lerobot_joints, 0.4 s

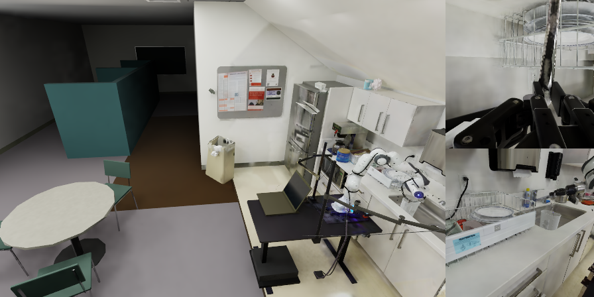R joints -38 11 10 -127 91 114 -137, 621 -85 353, 67 68 -28, -71 70 1, 17. Camera -1537 -1760 1689, 11 90 -43, 99 -13 0
{"j1.pos": -37.7, "j2.pos": 10.9, "j3.pos": 10.4, "j4.pos": -127.0, "j5.pos": 91.4, "j6.pos": 113.7, "j7.pos": -136.8, "grip.pos": 19}

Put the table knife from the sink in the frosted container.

{"j1.pos": -37.8, "j2.pos": 18.2, "j3.pos": 9.6, "j4.pos": -128.2, "j5.pos": 93.8, "j6.pos": 113.3, "j7.pos": -145.9, "grip.pos": 0}
